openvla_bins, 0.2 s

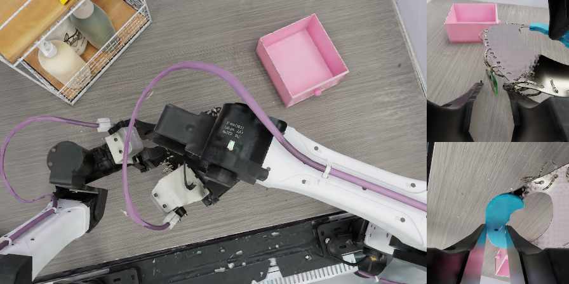R 24 41 587, -13 30 95, -64 -75 15, 28. L -76 -13 635, 92 -39 9, 40 90 -19, 25. Camera 764, 0 -18 -98

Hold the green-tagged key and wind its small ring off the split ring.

128 128 128 128 128 128 0 129 127 128 128 128 128 76
